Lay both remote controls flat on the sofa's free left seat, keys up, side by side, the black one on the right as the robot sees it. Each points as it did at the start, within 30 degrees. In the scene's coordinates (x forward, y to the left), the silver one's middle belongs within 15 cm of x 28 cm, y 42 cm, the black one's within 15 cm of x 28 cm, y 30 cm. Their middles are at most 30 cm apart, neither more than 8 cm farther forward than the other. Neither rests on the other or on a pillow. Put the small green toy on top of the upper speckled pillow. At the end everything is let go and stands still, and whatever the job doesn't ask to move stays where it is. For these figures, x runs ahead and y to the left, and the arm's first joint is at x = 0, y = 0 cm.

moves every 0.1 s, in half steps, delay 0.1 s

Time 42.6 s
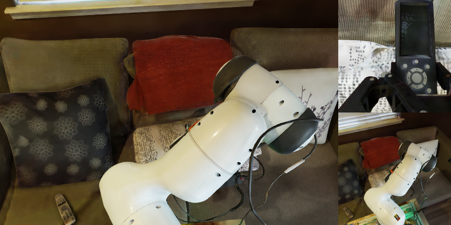C550 R531769396493597523402498478057e540608349

R397480465470502491490
R391484468471502493490
R395492468473502492490
R398498465471502493490
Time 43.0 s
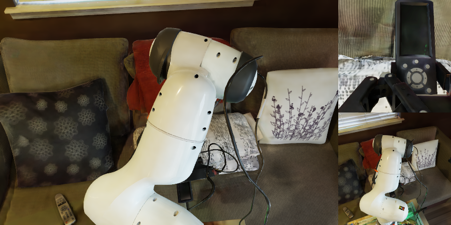C550 R508766390497600502402498479057e510599365

R399502466470502491490
R397506472470502491490
R395512472470502491490
R403516469468502492490
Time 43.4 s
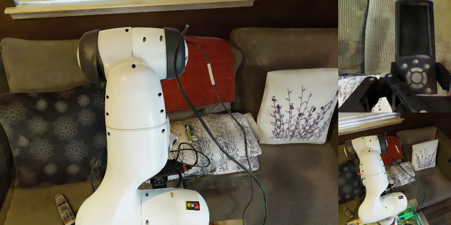C550 R485767382502598481402498480057e476597368

R405522470470502491490
R403526471471502493490
R401528472473502492490
R402526474471502493490
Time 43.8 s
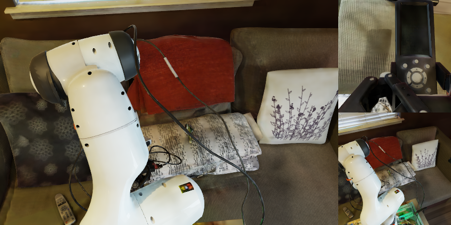C550 R462772375506592460402498481057e454602365

R403528476471502493490
R400530475471502493490
R407546476470502491490
R411558474466502491490
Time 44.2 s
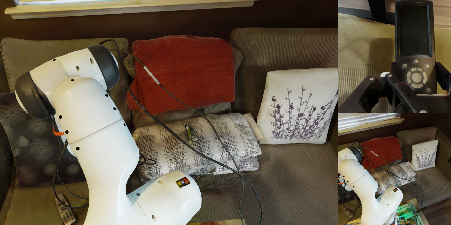C550 R441778369510581442402499482057e443614365

R428578483476500495490
R441590488488500496490
R464586491
R475578491
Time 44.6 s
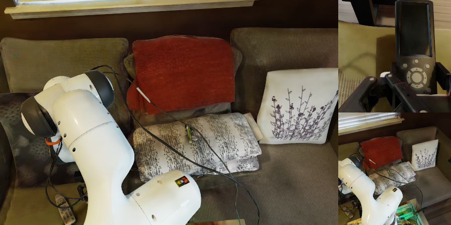C550 R426794364512572431402499483057e438635368

R489564500
R496554502
R499536503
R498522501
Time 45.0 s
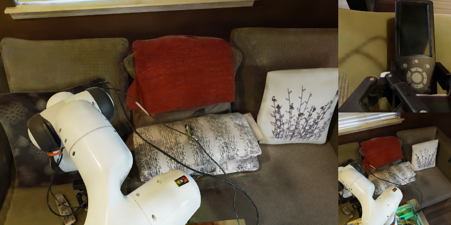C550 R423807363512571431402500482057e436648368

R503508501
R505500502
R505500502
R505500502
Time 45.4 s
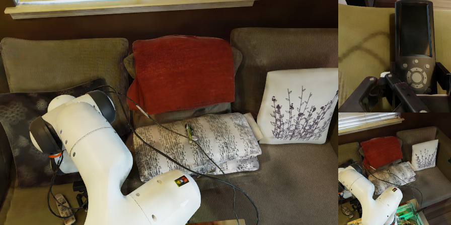C550 R422809363512571431402500483057e436650367

R504500500
R504500500
hold
hold
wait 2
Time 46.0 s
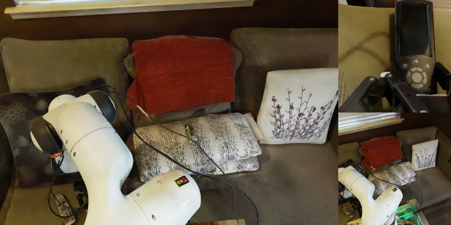C550 R423809363512571431402500483057e437651368

hold
R500506500
R500512500
R501514502
R500500500
R500500500500500500490
hold
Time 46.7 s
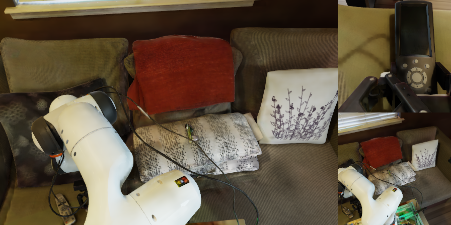C550 R423809363512571430402500483057e437651368

hold
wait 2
R500502500503500501490
R500506500504500500490
R500500500500500500490
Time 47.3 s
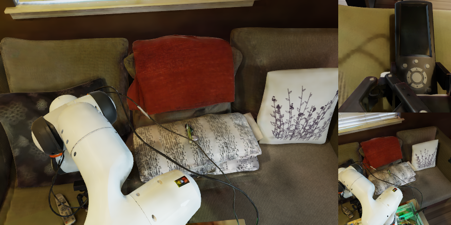C550 R423809363512571430402500483057e437651368

hold
hold
hold
hold
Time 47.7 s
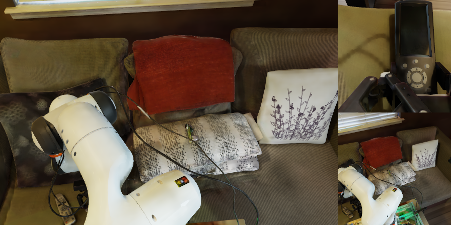C550 R422809363512570430401500483057e437651368

hold
R500500500502500499530
R500500500502500499530
R500500500502500499530
R500498500500500500524
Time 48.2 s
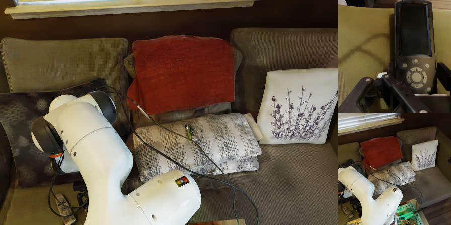C550 R422809363512571430401500483068e437651368

R501484502500500500515
R501472502500500500506
R500444504
R500426506
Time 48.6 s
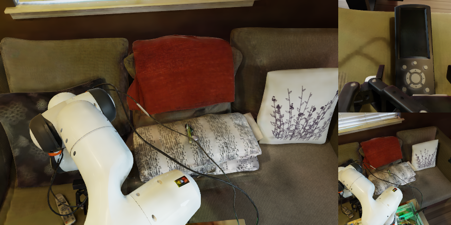C550 R422805364512571430401501483087e437647368

R506404508
R509398507
R513412505
R512430504
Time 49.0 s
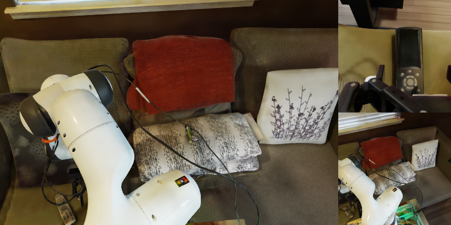C550 R423786366512571430401500483087e438631367

R509458501
R506472500
R502488499
hold
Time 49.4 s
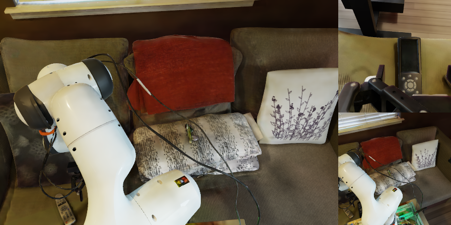C550 R425778366512571431401500483087e439622366

hold
hold
hold
hold
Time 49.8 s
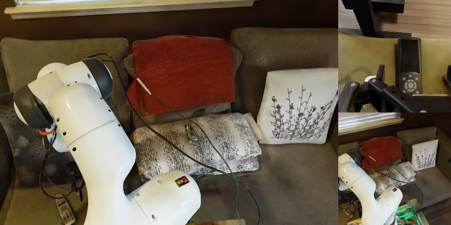C550 R425777366512571431401501483087e439621366

hold
hold
hold
hold
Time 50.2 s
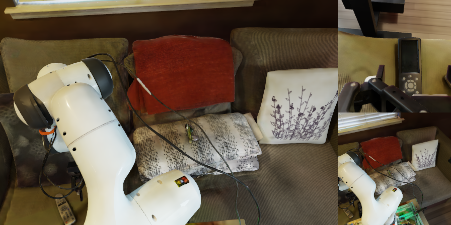C550 R425777366513571431401500483087e439621366

hold
hold
hold
hold
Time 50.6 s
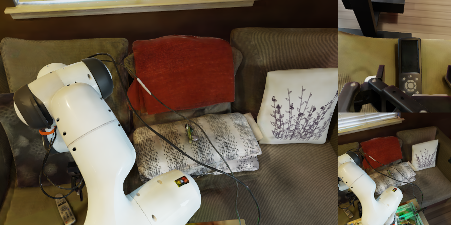C550 R425777366513571430402500483087e439621366

done
